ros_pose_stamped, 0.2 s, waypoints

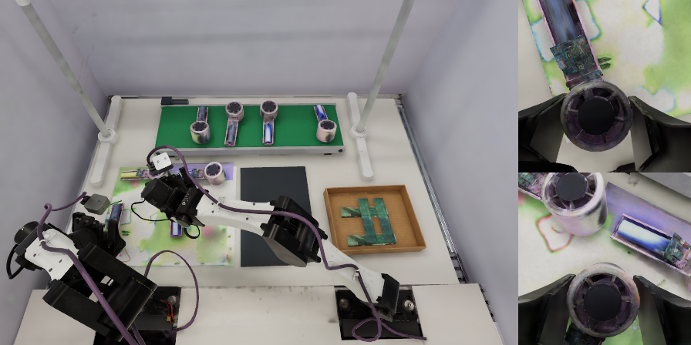R 306 255 43, 76 34 -55, 46 -88 9, 59. L 147 407 48, 63 -21 -75, -23 -97 8, 59. Camera -113 9 851, 52 0 -86, 2 -100 2
right_pose: {position: {x: 0.3064, y: 0.2547, z: 0.0429}, orientation: {x: -0.851, y: -0.230, z: -0.466, w: 0.074}}
right_gripper: {position: 0.0585}
left_pose: {position: {x: 0.1469, y: 0.4067, z: 0.0484}, orientation: {x: 0.931, y: -0.094, z: 0.345, w: 0.078}}
left_gripper: {position: 0.0587}

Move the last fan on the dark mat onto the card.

right_pose: {position: {x: 0.3066, y: 0.2547, z: 0.0371}, orientation: {x: -0.852, y: -0.229, z: -0.465, w: 0.075}}
right_gripper: {position: 0.0480}
left_pose: {position: {x: 0.1459, y: 0.4073, z: 0.0425}, orientation: {x: 0.932, y: -0.095, z: 0.342, w: 0.078}}
left_gripper: {position: 0.0183}
